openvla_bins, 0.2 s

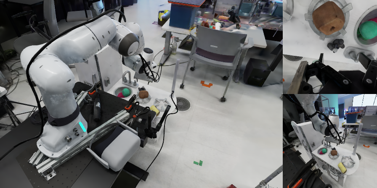R 12 -93 1398, -10 57 82, -97 -22 3, 87. Camera 984, 0 -74 -67

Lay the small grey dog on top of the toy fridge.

127 139 143 130 122 119 255
